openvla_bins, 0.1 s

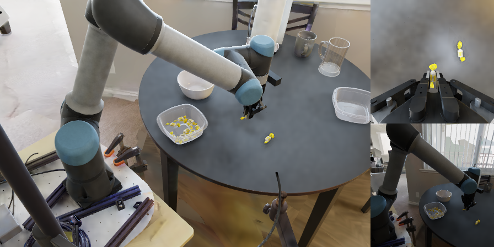R 232 -38 1193, -1 71 71, 56 59 -58, 11. Camera 916, 0 -70 -71

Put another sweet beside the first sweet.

128 136 136 128 127 127 0
